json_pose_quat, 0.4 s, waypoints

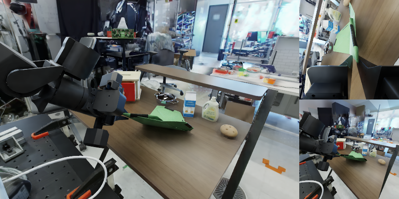R 463 -33 94, 79 -8 -60, -58 -40 -71, 8. Camera 253 -336 311, 65 64 -41, 71 -71 2
{"arm": {"position": [0.463, -0.033, 0.094], "rotation": [0.214, -0.739, 0.506, -0.389], "gripper": 0.008}}

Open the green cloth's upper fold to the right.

{"arm": {"position": [0.459, -0.031, 0.089], "rotation": [0.225, -0.731, 0.511, -0.393]}}
